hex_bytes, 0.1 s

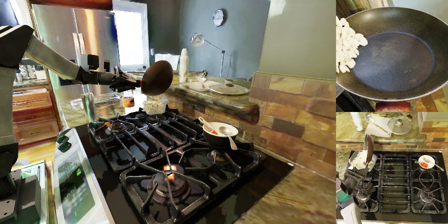R -157 157 751, 93 13 34, 23 -93 -29, 27. Camera 381, 0 36 93, 100 1 0

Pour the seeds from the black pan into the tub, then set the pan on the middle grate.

81C8007F37D68027A9FFF
